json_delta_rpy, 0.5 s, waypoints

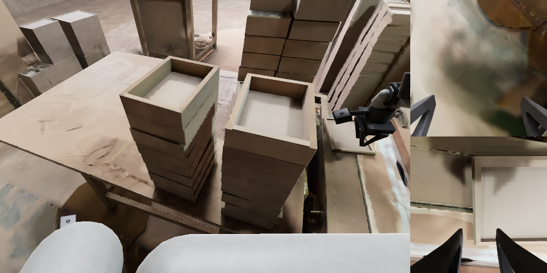R 505 -440 60, -2 -9 -100, 98 -21 0, 33. L 219 470 -151, 15 50 -85, 37 -83 -43, 89. Base. Camera 63 61 531, 70 0 -72, 0 -100 0

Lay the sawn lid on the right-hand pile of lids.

{"right": {"position": {"x": -3.1, "y": -2.2, "z": -41.6}, "rotation": {"roll": 0.0, "pitch": 0.2, "yaw": 0.0}, "grip": 0.35}, "left": {"position": {"x": 0.0, "y": 0.0, "z": -0.1}, "rotation": {"roll": 0.0, "pitch": 0.0, "yaw": -0.1}}}
